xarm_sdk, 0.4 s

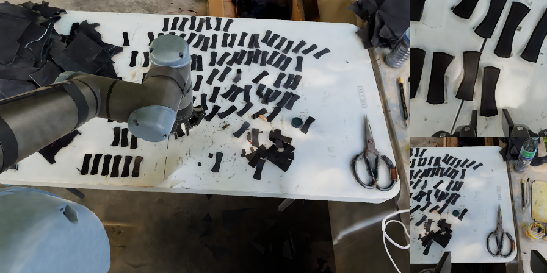R 380 -358 413, 49 0 -87, 0 -100 0, 88. L 511 89 16, -4 0 -100, 37 -93 -1, 30. Camera 147 1 753, 43 3 -90, 6 -100 0
right.set_servo_cartesian([379.7, -357.8, 413.4, -179.8, -29.2, -0.2])
right.set_gripper_position(850)
left.set_servo_cartesian([511.4, 89.2, 16.0, -179.3, 2.3, 21.6])
left.set_gripper_position(294)

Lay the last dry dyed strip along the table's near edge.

left.set_servo_cartesian([514.0, 90.8, 11.3, -179.3, 2.2, 21.7])
left.set_gripper_position(290)
